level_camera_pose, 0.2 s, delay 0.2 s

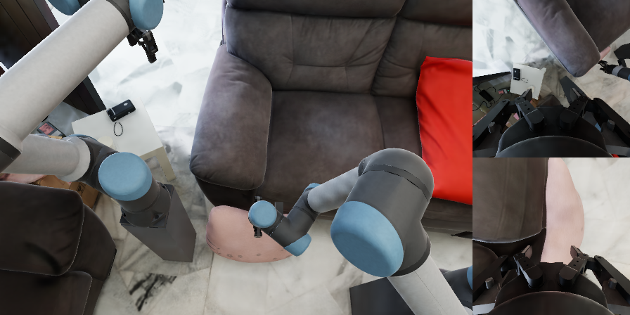R 72 1093 346, 0 96 27, -2 27 -96, 85. L -264 577 657, 0 100 1, 69 1 -72, 85. Camera 1492, -1 88 48, 100 1 0
R518773337500596527498527404085 L434644414500600501569501428085

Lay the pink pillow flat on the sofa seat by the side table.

R515787338501596527498527404085
